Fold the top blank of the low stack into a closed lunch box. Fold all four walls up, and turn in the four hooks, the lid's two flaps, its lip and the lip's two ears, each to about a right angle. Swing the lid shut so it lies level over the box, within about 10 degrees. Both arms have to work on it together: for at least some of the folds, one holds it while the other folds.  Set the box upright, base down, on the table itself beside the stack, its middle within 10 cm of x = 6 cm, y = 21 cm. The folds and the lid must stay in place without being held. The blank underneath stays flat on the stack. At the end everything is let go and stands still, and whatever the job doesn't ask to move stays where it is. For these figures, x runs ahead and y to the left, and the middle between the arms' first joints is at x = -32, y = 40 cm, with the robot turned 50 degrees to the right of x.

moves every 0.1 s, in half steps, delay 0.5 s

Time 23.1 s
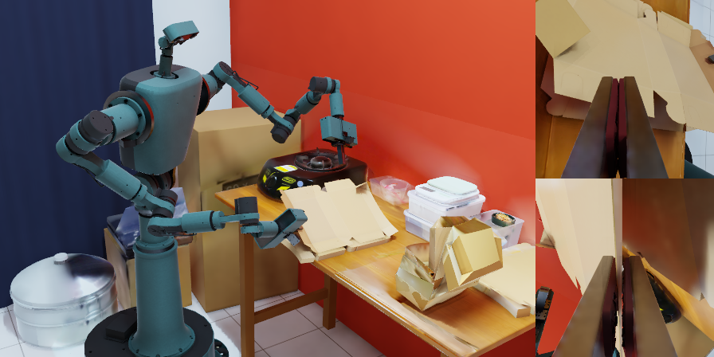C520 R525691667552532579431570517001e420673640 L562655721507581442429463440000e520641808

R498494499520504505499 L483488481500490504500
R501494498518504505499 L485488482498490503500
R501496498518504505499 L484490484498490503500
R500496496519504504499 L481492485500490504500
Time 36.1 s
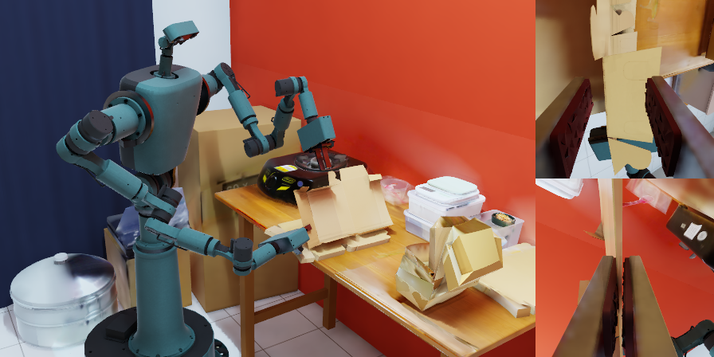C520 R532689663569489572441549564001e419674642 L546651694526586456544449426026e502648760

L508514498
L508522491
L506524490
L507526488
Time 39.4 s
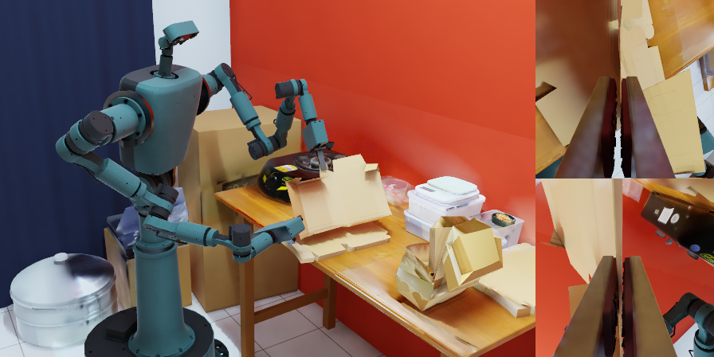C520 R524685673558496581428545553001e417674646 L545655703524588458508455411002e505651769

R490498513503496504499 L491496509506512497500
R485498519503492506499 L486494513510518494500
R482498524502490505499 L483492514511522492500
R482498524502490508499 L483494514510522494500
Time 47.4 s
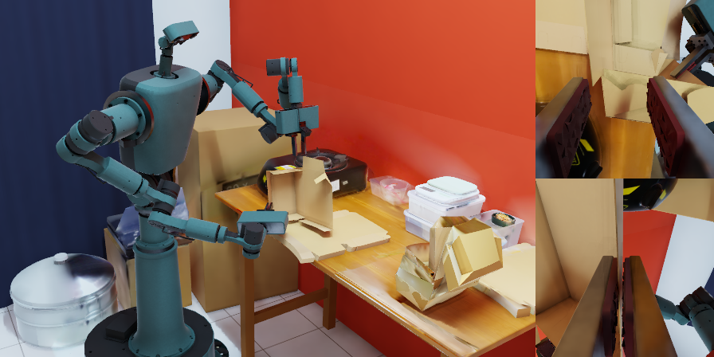C520 R501687703519489598403510520001e420671648 L527643710507599489419499442028e515630764

L508516493
L503524495
L502528497
L501530498
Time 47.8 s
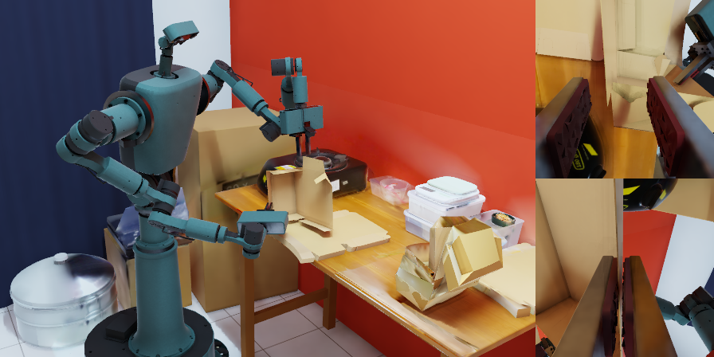C520 R501687703519489598403510520001e420671648 L531644708508599488419500441028e515629763

L500516500500500500492e486518492
L500504500500500500492e488510489
hold
hold
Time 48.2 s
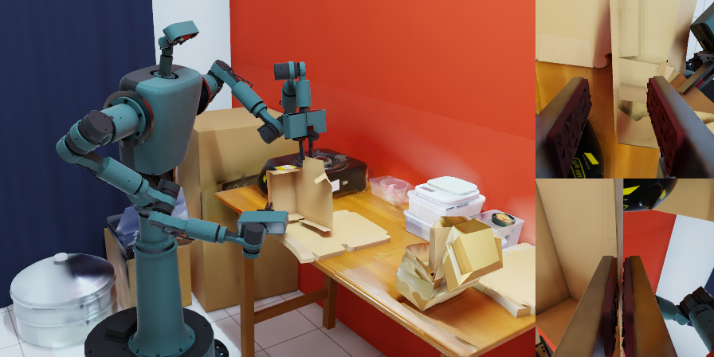C520 R501687703519489598403510520001e420671648 L532648707507599488419499441028e514631762

hold
hold
L500500500500500500479
L500500500500500500479
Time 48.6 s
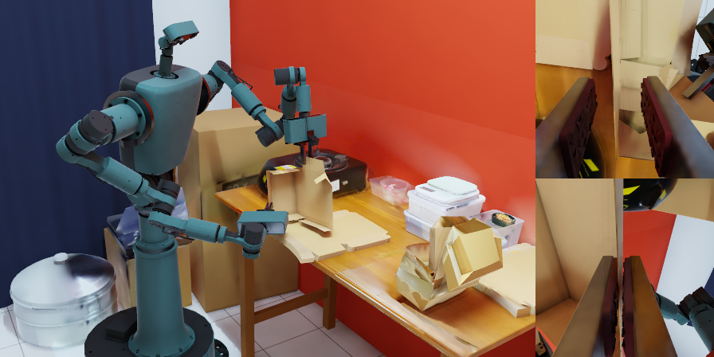C520 R501687703519489598403510520001e420671648 L532651707508599488419499441022e513634762

L500500500500500500494
hold
hold
hold
L497500498501516498500
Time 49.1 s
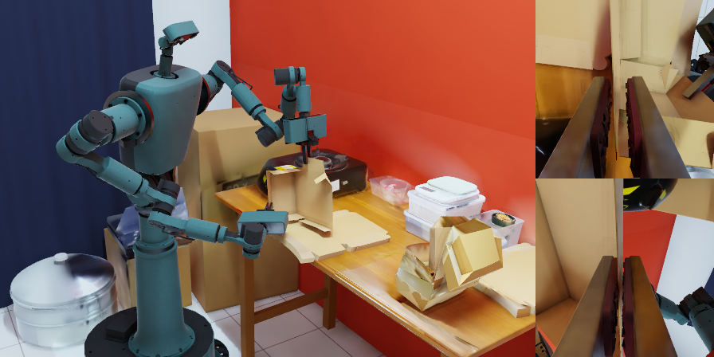C520 R501687703519489598403510520001e420671648 L532651707508599488419499441002e513634762

L492500498502530497500
L492500498502532497500
L489502499504534497500
L494500499504520497514e491506491
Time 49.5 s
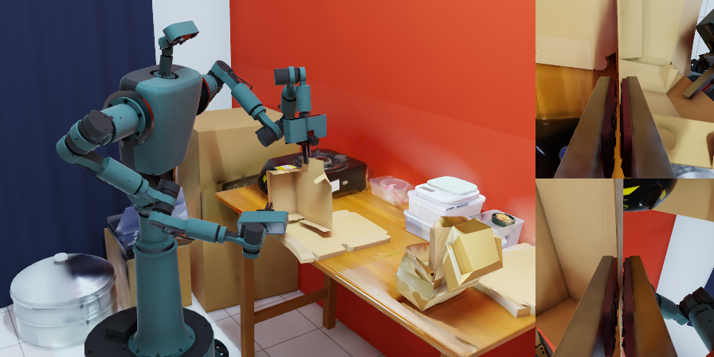C520 R501687703519489598403510520001e420671648 L532651707508599488418499443002e513634762

L500500500501504498510e490508490
hold
hold
hold
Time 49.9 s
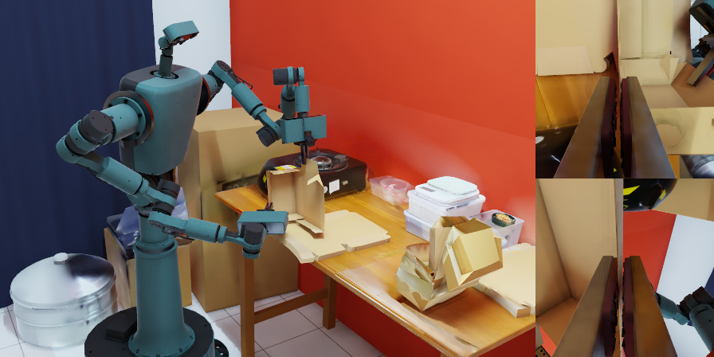C520 R501687703519489598402509520001e420671648 L530651706507599488407502463002e513634763

hold
hold
L496488500500500500511
L491476500500500500511
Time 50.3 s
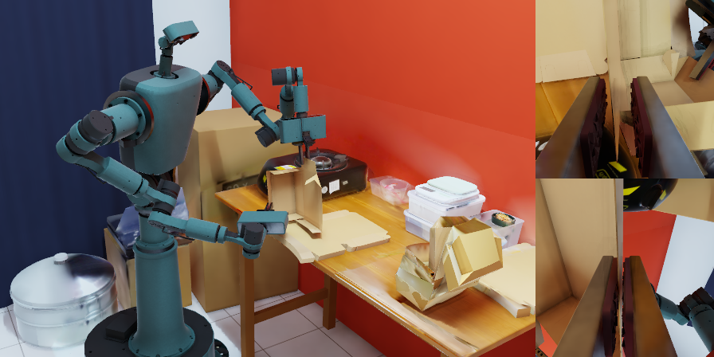C520 R502687703519489598403510520001e420671648 L530651706508599488406503465012e512633762

L491478500
L484492496
L477504492e481514480
L476506489e478516478
L478506490
L480512491
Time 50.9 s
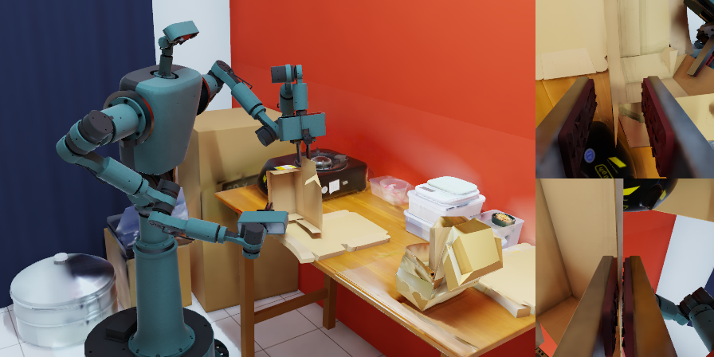C520 R502687703519489598403510520001e420671648 L529648706508599489406503465023e512633760

L483518490
L484518491
L490522494
L494528494
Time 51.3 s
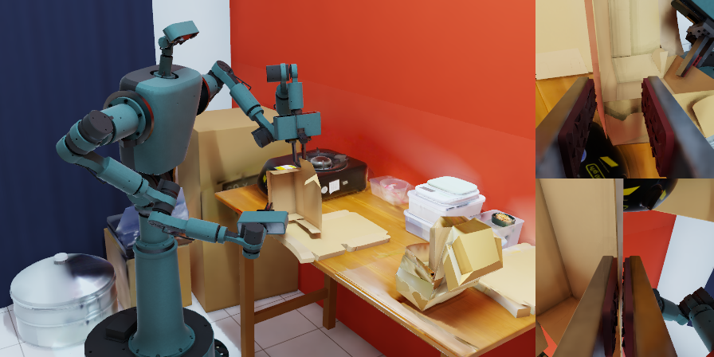C520 R502687703519489598403510520001e420671648 L524648704508599488407503464023e509635757

L497520496
R500500500498500499499 L506502506499498502478
R500500500497498498499 L515492513498498499478
R499502502 L521488516498498499492
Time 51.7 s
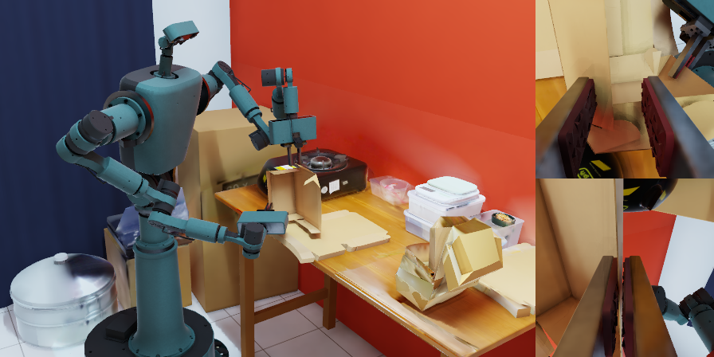C520 R502687703519489598403510520001e420671648 L521652703508599489406503465023e507637757

R499502502497498498499 L521488516500496500500
L521488516
R499502502495498497499 L519488515498498499500
L514490512
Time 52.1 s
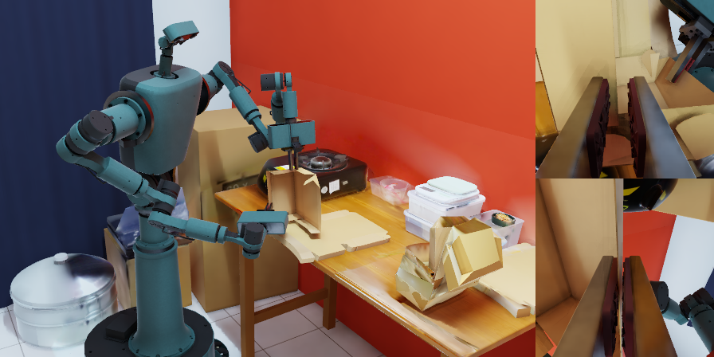C520 R502687703519489598403510520001e420671648 L522654703507599488407503464000e507639758

R500502504490494494499 L513492514498498499500
R499506506483488490499 L515490518498496499500
R498506508479488488499 L517490519
R497506510475486488499 L516492520499496502500
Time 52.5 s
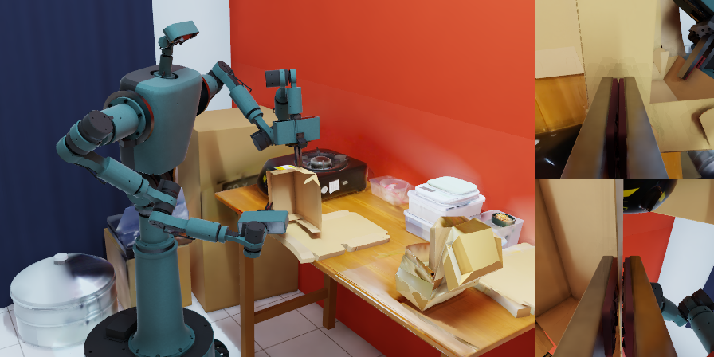C520 R502687703518491598402511519001e421671648 L526652706508599487408502462000e509638760

R499506511472486489499 L515492522497494501500
R500502509480490491499 L512494516
R498504508480488491499 L507498516498496499500
R497506510470486488499 L509498521498494499500
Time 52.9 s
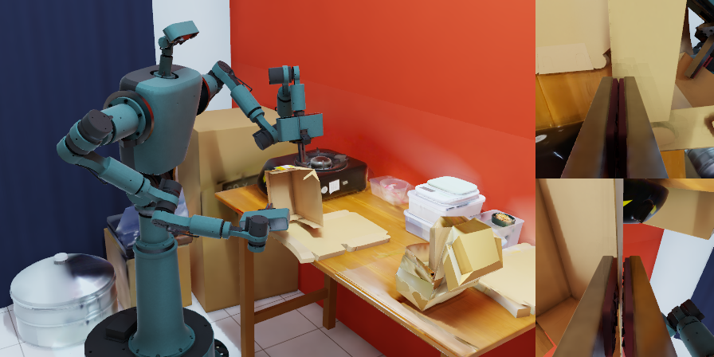C520 R501689704510503599402520510001e423669647 L529649710508599486409502460000e511637762

R498506512466484488499 L506500522498494499500
R497506514466484488499 L503502520498494499500
R498508512467486489499 L500506521498494499500
R498510512466486488499 L498508520498494499500
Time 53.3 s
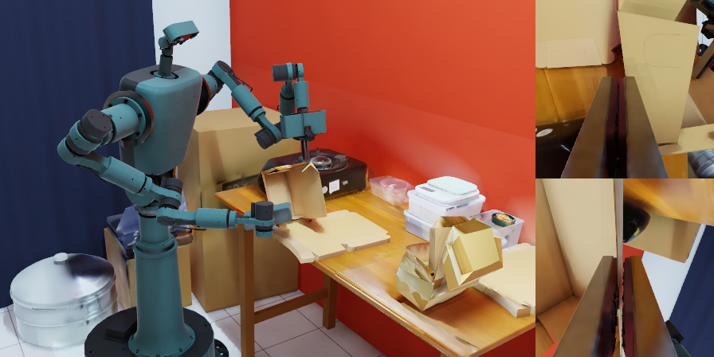C520 R501690706503518598404526499001e427667647 L532648714509598485410502457000e512638764

R496512511464486487499 L492512518497494501500
R495512513464484487499 L490512517497494501500
R498514512465486489498 L488514516498494499500
R499516511466488488498 L488516514498494499500e501516523
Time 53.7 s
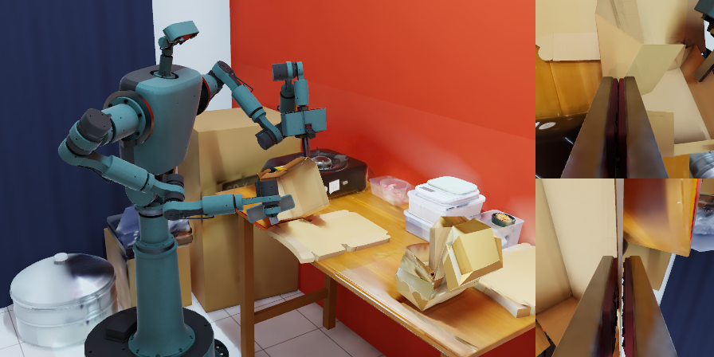C520 R500691709495541591406530482002e430663649 L532648718511598484411502454000e512640767

R498514512464486487497 L485518515497494501500e503516527
R497512510465488489496e514476508 L485518515
R497508505478492494496e510486499 L491512509500498500500
R500500500500500500495 L500500500
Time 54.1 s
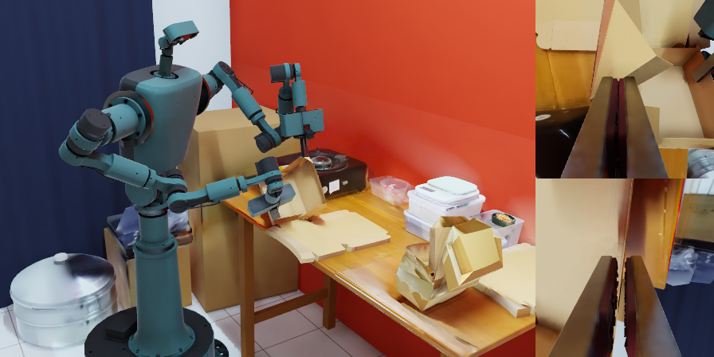C520 R500694711492564577411529466003e433658652 L531650722512598483414501449000e511644769

R500500500500500500496 L500500500
R497510498491498500500
R496504503
hold
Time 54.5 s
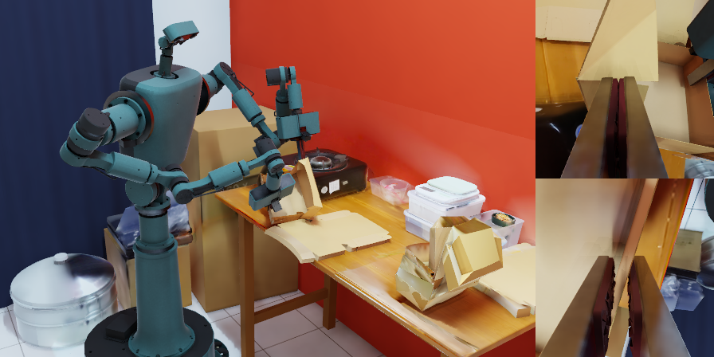C520 R500695713491578563415527455005e435654655 L528654725512598482416501446000e511647772

hold
hold
hold
hold
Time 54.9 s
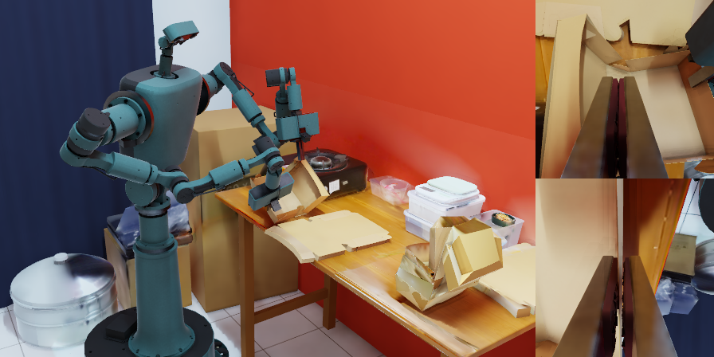C520 R499695714491578562415527454001e435654654 L528654725512598482416501446000e511647773

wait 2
L493510508512504502500
L488518514523508504500
L491514511519506504500
L491514511521506503500e517480507
L488518516528510504500e520476509
L491512511519508504500
L491512511517506503500
